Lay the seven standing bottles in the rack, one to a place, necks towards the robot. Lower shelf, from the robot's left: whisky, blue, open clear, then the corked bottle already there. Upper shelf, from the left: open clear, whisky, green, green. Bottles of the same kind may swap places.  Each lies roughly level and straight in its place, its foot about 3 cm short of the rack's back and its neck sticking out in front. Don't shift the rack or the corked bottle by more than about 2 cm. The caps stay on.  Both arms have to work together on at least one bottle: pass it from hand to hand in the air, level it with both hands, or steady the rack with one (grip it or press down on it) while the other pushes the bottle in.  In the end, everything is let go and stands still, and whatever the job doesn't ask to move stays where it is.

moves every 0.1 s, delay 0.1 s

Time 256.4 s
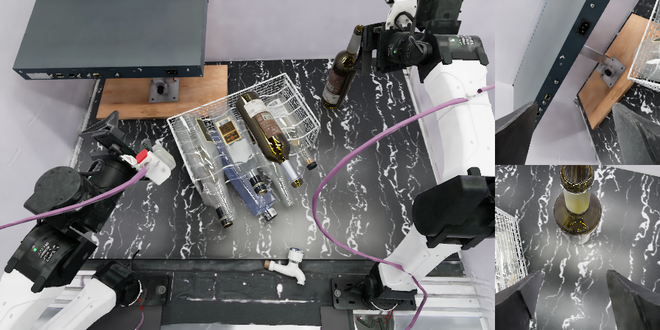C565 R574631379479561576597502526068 L447618322531510595548584476077

R499499513501502499500
R500499510
R501499508
R502497507502502499500
R502497507502502499500
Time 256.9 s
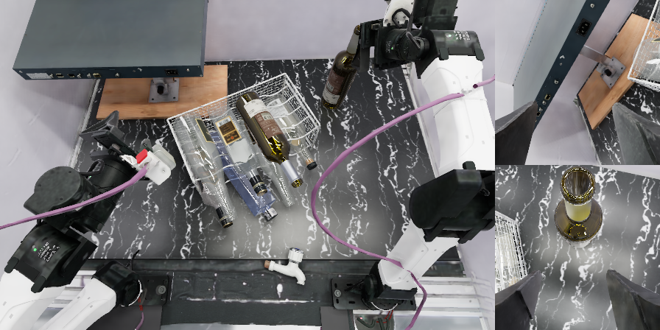C565 R573631381478562576596502526068 L447618322531510595548584476077

R502497506502502499500
R502497506502502499500
R502497506
R501498506
R501498505
R500498503
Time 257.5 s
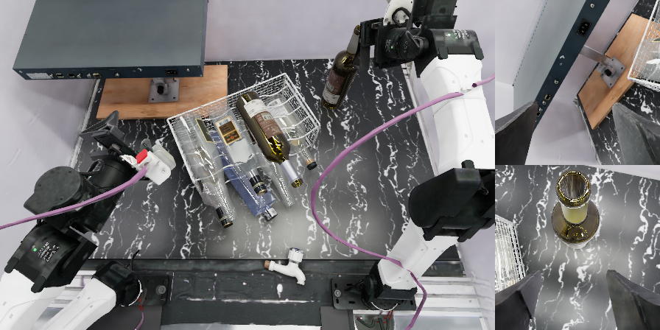C565 R574631382480562576597501525068 L447618322531510595548584476077

R500497503
R500496502
R500497501
hold
hold
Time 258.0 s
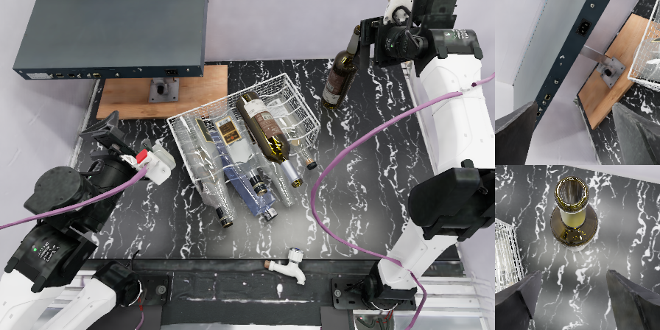C565 R574630383480561577597500524068 L447618322531510595548584476077

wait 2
R499502504499501500500
R499504508
R496510518
R494518524
R493522527497501500500
R493522526497501500500
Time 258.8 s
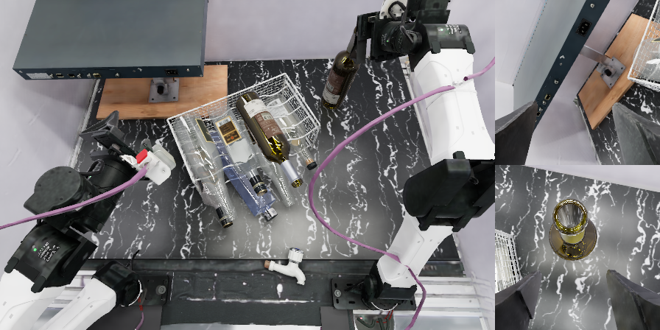C565 R572633390480560578597500524068 L447618322531510595548584476077

R495516520
R496511514
R497508510
R498507507
R498510505497501500500
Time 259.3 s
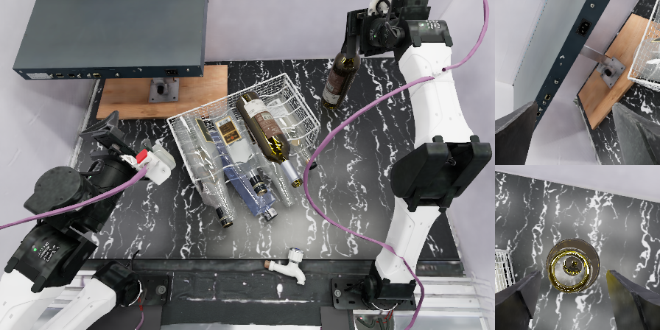C565 R571636398480559579597500524068 L447618322531510595548584476077

R499512502495500500500
R499512501495500500500
R498510502496500500500
R497510502497500500500
R497509500497500500500
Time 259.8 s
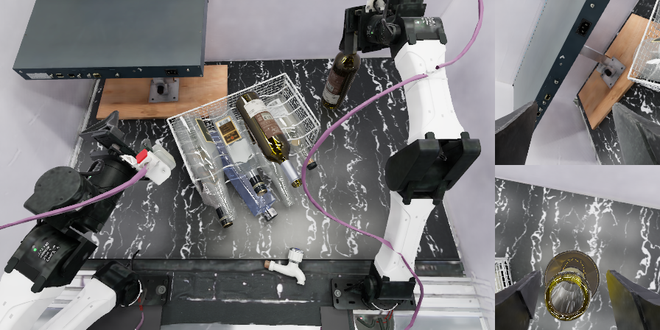C565 R570637402480558579597500524068 L447618322531510595548584476077

R498508498497500500469
R500507497497500500469
R500506497497500500477
R501506497497500500500
R501506497497500500500
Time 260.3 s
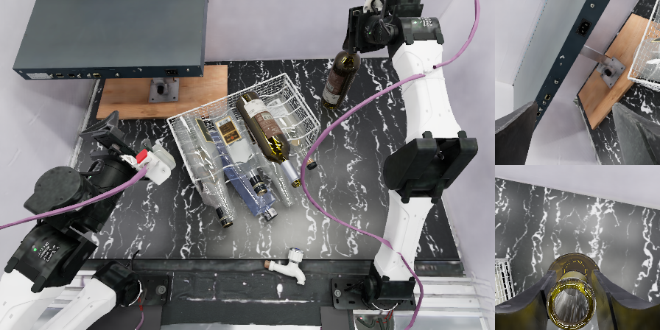C565 R570638402480558579597500524038 L447618322531510595548584476077

R500506497497500500500
R501506497
R501504498498500500489
R500502498499500500489
R500500499500500500491
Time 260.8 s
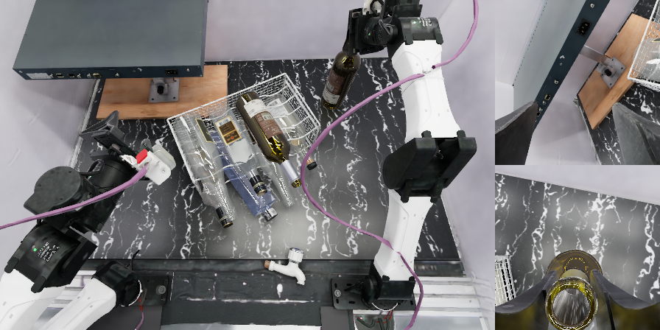C565 R570640402480560577597501524029 L447618322531510595548584476077

hold
hold
hold
R500500500500500500472
R501500500500500500472
R501500500500500500472
